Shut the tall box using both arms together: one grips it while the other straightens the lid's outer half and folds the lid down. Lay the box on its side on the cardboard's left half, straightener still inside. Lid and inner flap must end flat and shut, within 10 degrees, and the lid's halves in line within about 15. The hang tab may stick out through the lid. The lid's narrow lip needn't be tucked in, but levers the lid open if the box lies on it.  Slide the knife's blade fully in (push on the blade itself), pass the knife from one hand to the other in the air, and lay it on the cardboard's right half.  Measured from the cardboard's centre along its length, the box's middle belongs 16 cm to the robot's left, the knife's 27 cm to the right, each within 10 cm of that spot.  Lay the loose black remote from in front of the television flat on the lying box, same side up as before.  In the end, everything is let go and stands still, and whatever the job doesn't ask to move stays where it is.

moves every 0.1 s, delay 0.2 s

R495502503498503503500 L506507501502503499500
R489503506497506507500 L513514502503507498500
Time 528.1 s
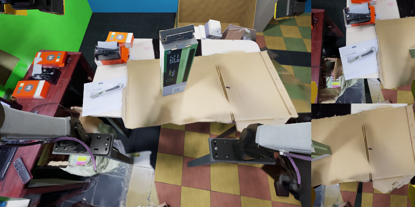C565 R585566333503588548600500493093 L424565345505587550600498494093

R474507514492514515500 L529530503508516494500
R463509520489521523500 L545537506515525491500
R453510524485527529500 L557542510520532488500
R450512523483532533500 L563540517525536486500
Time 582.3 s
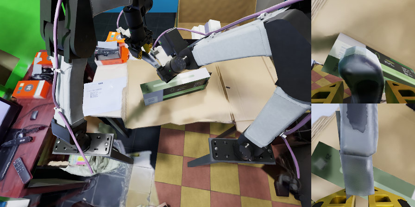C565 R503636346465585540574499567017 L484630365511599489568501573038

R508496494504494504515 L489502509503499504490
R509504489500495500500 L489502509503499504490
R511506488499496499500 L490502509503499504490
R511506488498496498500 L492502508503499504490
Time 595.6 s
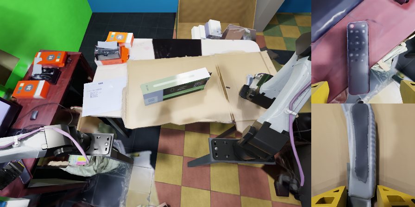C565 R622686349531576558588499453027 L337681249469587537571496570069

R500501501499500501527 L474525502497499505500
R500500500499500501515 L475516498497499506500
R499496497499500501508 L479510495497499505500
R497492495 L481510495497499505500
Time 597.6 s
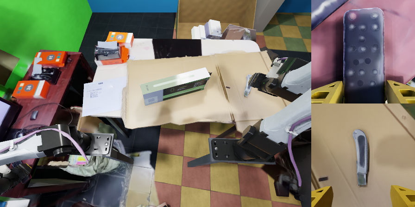C565 R618653342532575559588500453056 L330698250466587535570499571040

R497497495
R498500496
R498502497
R499502498
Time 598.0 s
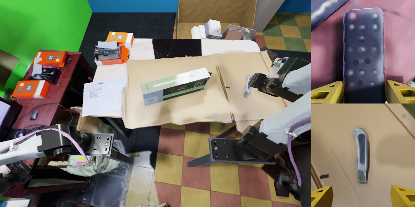C565 R618651341531575558588500453056 L330698250466587535570499571040

hold
hold
hold
L502494499
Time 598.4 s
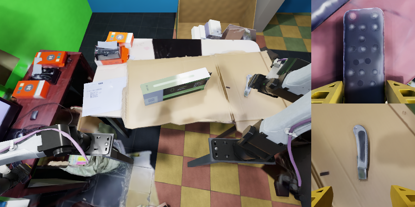C565 R617652340531576557588500453056 L330698250466587535570499571040

L503488499
L505472496
L507456494
L504439500499502502490
L499429504499504504490
L500429529499509504490
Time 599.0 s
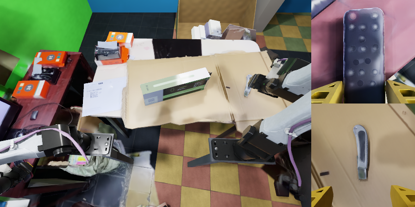C565 R617652340531576557588500453056 L334694252469588536570496571040

L505434554500513502490
L509438578500518500490
L510440586501518499490
L512441581500516499490
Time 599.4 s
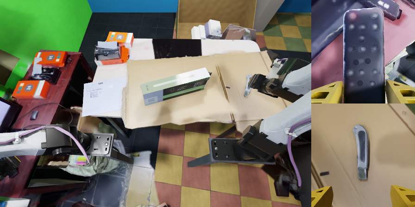C565 R617652340531576557588500453056 L334675261468587538576500565040

L516442575500514499490
L525447574500514498490
L532452574500515497490
L542459574499516497490
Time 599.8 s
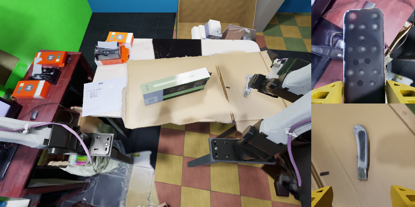C565 R617652340531576557588500453056 L337657290476586545589501545040

L547463573499517497490
L555467572499519498490
L558469572499519498490
L562472570499520499490
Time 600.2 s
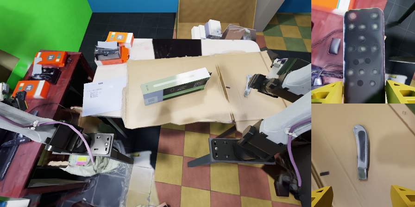C565 R617652340531576557588500453056 L352645320490587549598500519040

L563473569499520499490
L564474563500520500490
L563472561500520502490
L564470555502520503490
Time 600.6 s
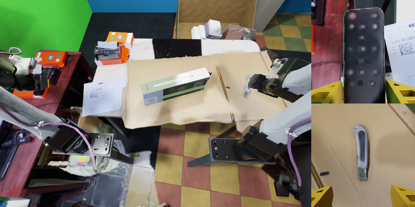C565 R617652340531576557588500453056 L373641342506588548600497494040

L567470552503521504490
L573474542504521503490
L578478535504522503490
L584481528504522502490
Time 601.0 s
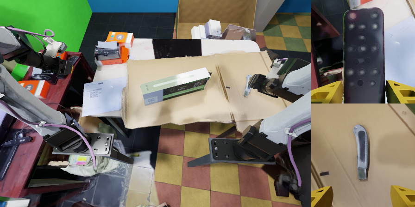C565 R617652340531576557588500453056 L399638359520588543594496466040

L588482525505522502490
L590483524505522502490
L590484524506522502490
L588487522506520501490
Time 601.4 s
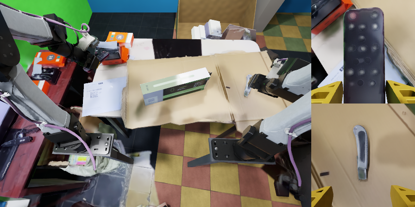C565 R617652340531576557588500453056 L430638364532589534579495439040

L586495517504519501490
L582501507503517501490
L580501503504515500490
L577501496505513500490
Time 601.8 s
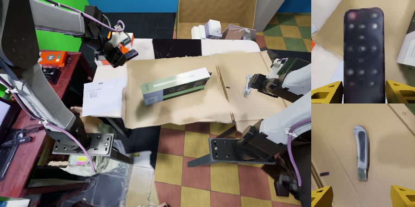C565 R617652340531576558588500453056 L462637366540588525559496419040

L576502493506511499490
L576503490506510499490
L577503490506509498490
L577502491507508497490
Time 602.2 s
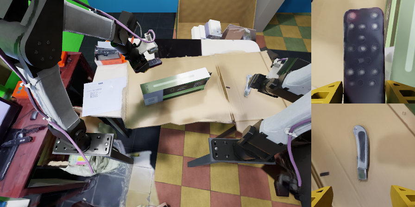C565 R617652340531576558588500453056 L488641358543589514542495409040

L576502491507508497490
L556504499507504497490
L537507507506501497490
L517509514506498497490
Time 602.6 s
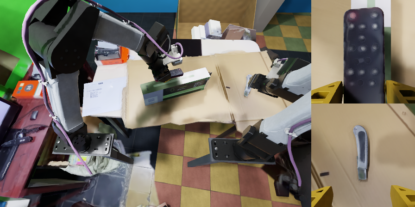C565 R617652340531576558588500453056 L511646348544589508527495404040

L508510519506496497490
L507506518506497496490
L507502516506497496490
L505499514506498496490
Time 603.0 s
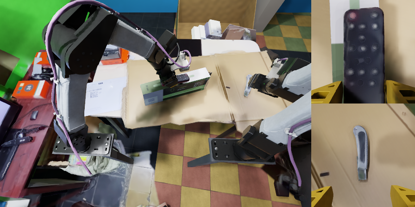C565 R617652340531576558588500453056 L517651346544590507526495403040

L504497513505498497490
L503497511505498498490
L501498510504498498490
L501498510504498498490
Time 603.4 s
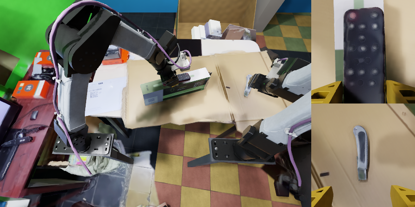C565 R617652340531576558588500453056 L518652348545589509526496403040

L501498510504498498490
L500499508503498499490
L499500506
L498501503
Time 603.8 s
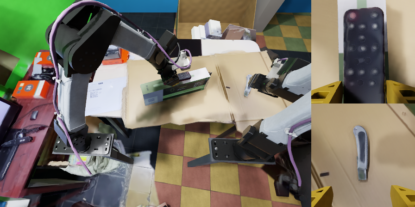C565 R617652340531576558588500453056 L519651349547588511526498404040

L498501502
L498502500
hold
hold
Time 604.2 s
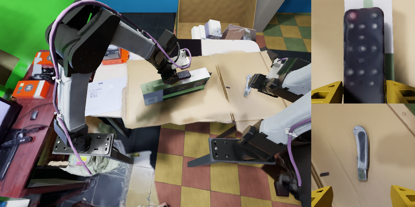C565 R617652340531576558588500453056 L519651350547587513528500404040

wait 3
L501503497
L502507495
L502507495
L503505496
L503501498
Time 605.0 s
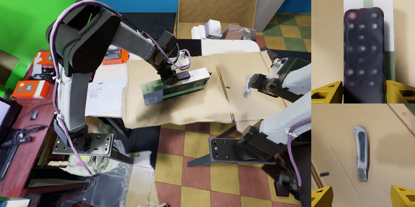C565 R617652340531576558588500453056 L518653350546588513528499404040

L504499499
L503499499501501499514
L503500498500501500509
L502500498500501500507
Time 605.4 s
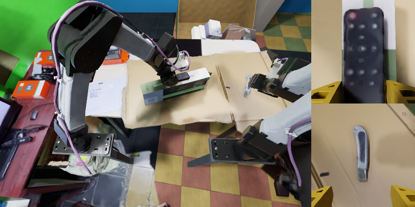C565 R617652340531576558588500453056 L518654350546588513529499404040

L502500498
L502500498
L502500498
hold
L500499499500500500517
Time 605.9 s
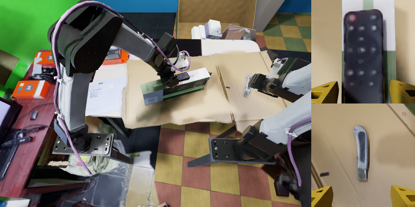C565 R617652340531576558588500453056 L518654350547587513528499404049

L500499500500500500517
L500492500500500500510
L500485500
L498468499
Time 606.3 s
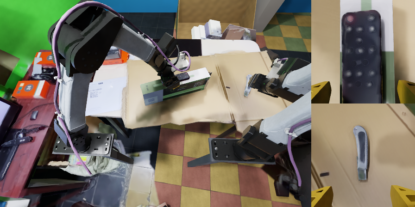C565 R617652340531576558588500453056 L518654349547587513528499404065

L497451499
L492430499
L489414501503500497500
L484415500503500497500
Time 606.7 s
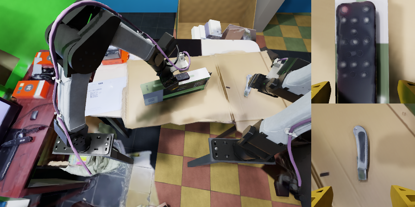C565 R617652340531576558588500453056 L516649347544589510528497404065

L480425497
L479446496
L482461494
L488473495
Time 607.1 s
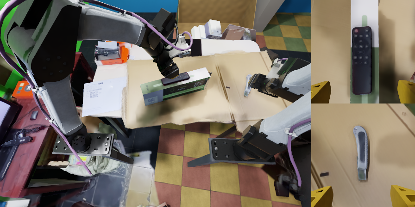C565 R617652340531576558588500453056 L514630348547587514529500404065

L493477497
L496476500502502498500
L498475502503502497500
L499474503503502496500
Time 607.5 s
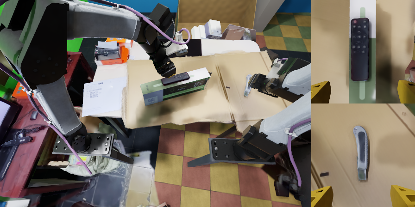C565 R617652340531576558588500453056 L511628346543590511530497405065

L500477504503502496500
L501485502502501497500
L501496499
L500503497
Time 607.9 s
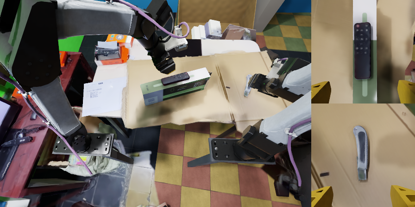C565 R617652340531576558588500453056 L510621348547587514529500404065

L500504498
L500504498
L500503499
L500503499
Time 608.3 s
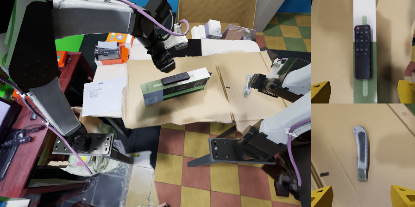C565 R617652340531576558588500453056 L510621347547587513528499404065

L500503499
L500503499
L500503499
L500503499
L500503499
L500503499
L500503499
L500503500
L499503500
L499503500
L499503500
L499503500
L500503499
L500503499
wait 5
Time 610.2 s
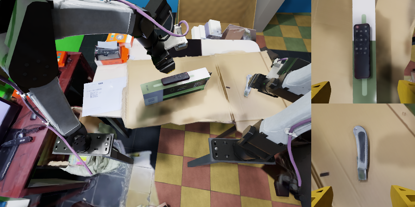C565 R617652340531576558588500453056 L510621347546588513528499404065

hold
hold
hold
hold
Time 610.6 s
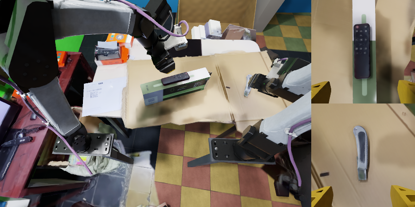C565 R617652340531576558588500453056 L510621347546588513528499404065

done
